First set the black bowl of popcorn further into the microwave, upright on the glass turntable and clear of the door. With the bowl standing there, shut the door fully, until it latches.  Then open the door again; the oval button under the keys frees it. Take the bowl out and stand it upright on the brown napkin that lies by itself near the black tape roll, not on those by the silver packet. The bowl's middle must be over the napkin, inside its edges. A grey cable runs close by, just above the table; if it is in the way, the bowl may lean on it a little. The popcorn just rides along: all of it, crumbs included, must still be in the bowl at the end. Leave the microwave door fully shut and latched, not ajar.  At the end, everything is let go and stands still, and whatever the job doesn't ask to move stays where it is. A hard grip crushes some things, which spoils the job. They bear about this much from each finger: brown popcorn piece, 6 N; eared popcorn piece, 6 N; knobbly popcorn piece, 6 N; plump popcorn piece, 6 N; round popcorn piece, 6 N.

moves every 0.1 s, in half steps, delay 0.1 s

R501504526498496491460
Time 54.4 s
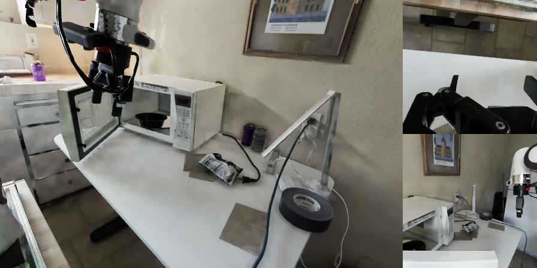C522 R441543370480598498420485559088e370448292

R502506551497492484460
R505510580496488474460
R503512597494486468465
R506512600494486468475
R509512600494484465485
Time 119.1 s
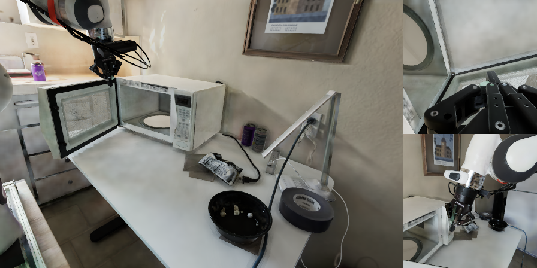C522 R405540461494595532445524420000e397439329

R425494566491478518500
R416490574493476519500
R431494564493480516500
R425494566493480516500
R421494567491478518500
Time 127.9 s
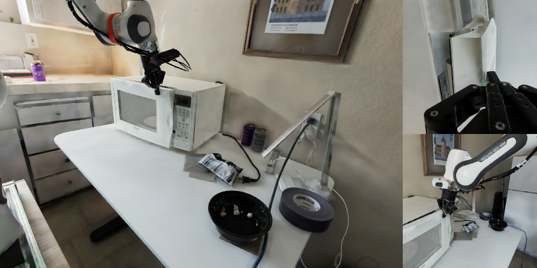C522 R453549476515596525449529419000e404447355

R542496546506502495500
R539496546506502495500
R536496543506500495500
R535496538505500496500
R533496535
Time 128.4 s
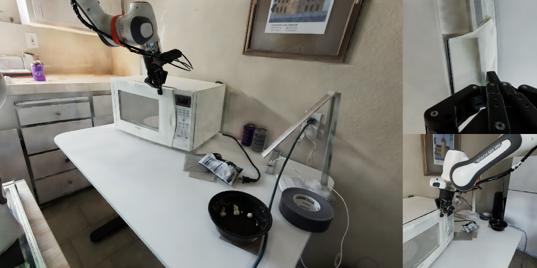C522 R456549479516595525449530420000e404448358

R528496534
R531494537506500498500
R532494541507500496500
R535494544507500496500
R536494548507500496500
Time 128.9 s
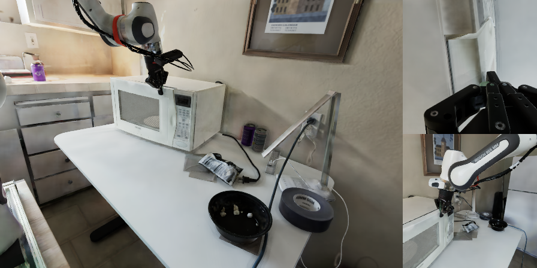C522 R456549479516596524449528419000e405449359

R538494551509500495500
R538494551509500495500
R538494551510500494500
R538494551512500495500
R538494551512500495500
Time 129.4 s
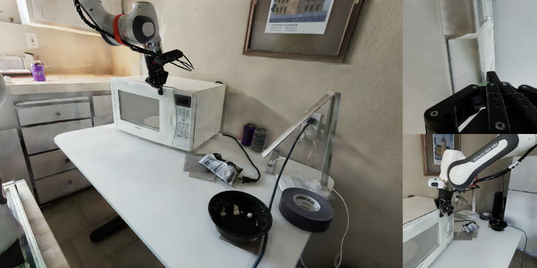C522 R456549479515596522448527419000e405449360

R538494551512500495500
R538494551510500494500
R538494551510500494500
R538494551512500492500
R538494551513500494500
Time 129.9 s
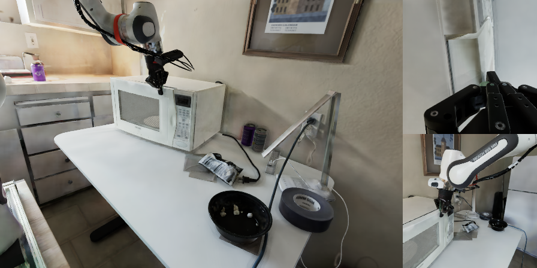C522 R456549479515596522448527419000e405449359

R538494551513500494500
R528494534513500494500
R519494513513500494500
R505486488513500494500
R492478462513500494500
R486474449510500494500
R474440433507502496540
R465412422506502498540
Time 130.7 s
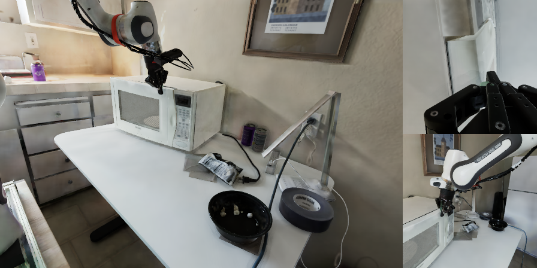C522 R456547477517595526449531419003e404446354

R459386414504502499540
R455376407502502499540
R463410419499502498540
R472450437499502498540
R482486455499502498539
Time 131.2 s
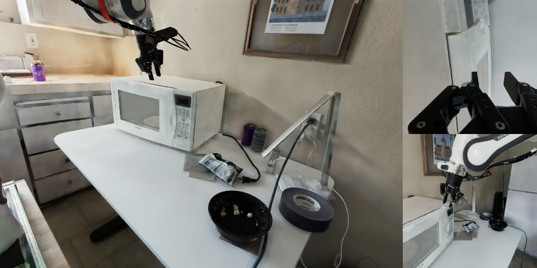C522 R451528468516594529450533420051e402441341

R490508467496502498529
R494512474496502498520
R495508478497502497510
R496502480
R497496484
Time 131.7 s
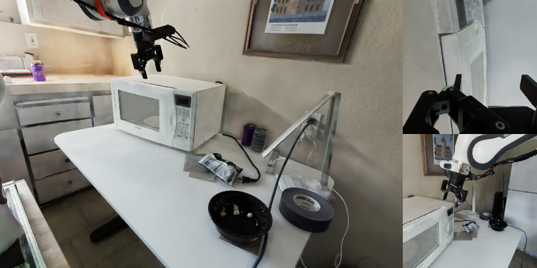C522 R450529465517595527449532420081e401441337

R499494490
R500494494
hold
hold
R501502504
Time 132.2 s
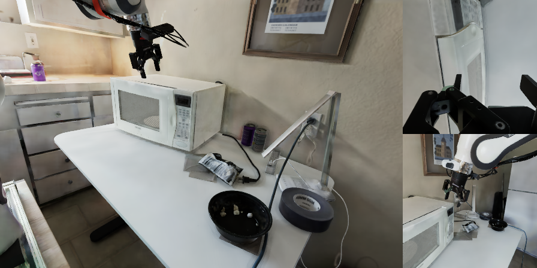C522 R449528463518595527449532420081e401440335

R501502504
R501502504
R502502506
R502502506
R502502506
R502502506
R502502506
R502502506
R502502506
R502500506
R502498506
R502496506
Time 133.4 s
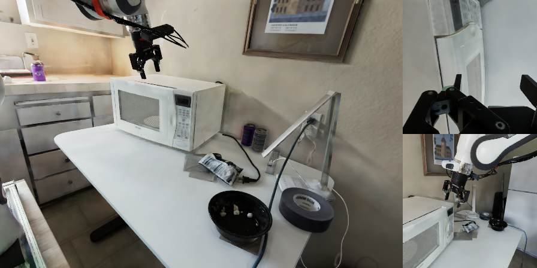C522 R449529464518595527449532420081e401440336

R501496504
R501498504
hold
hold
hold
hold
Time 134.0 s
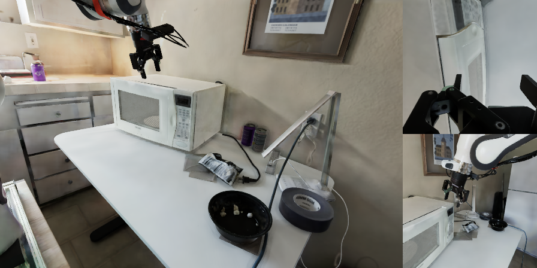C522 R449529464518595527449533420081e401440336

hold
hold
hold
hold
hold
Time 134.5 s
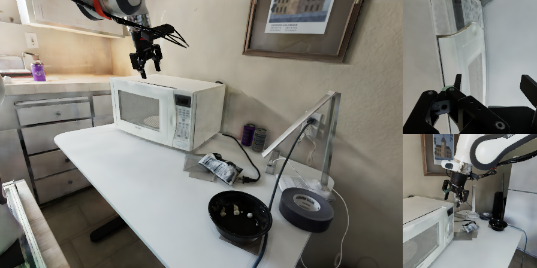C522 R449529464518595527449533420081e401440336

hold
hold
hold
hold
hold
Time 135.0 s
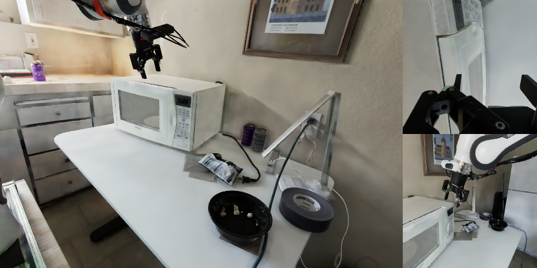C522 R449529464518595527449533420081e401440336

done
